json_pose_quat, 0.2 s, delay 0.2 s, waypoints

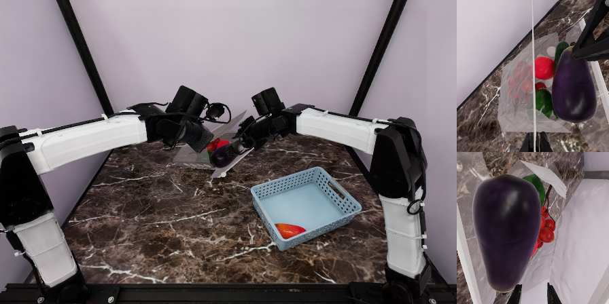R 432 -17 197, 45 60 -66, 38 53 75, 21. L 387 92 248, 73 -24 -64, -58 -72 -39, 1. Camera -180 8 658, 77 1 -64, 0 -100 -1
{"right": {"position": [0.432, -0.017, 0.197], "rotation": [0.134, 0.282, 0.866, 0.391], "gripper": 0.021}, "left": {"position": [0.387, 0.092, 0.248], "rotation": [0.048, -0.825, 0.374, -0.421], "gripper": 0.001}}

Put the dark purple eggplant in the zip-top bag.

{"right": {"position": [0.430, -0.020, 0.201], "rotation": [0.132, 0.287, 0.864, 0.392], "gripper": 0.020}, "left": {"position": [0.391, 0.111, 0.237], "rotation": [0.091, -0.834, 0.369, -0.400], "gripper": 0.000}}
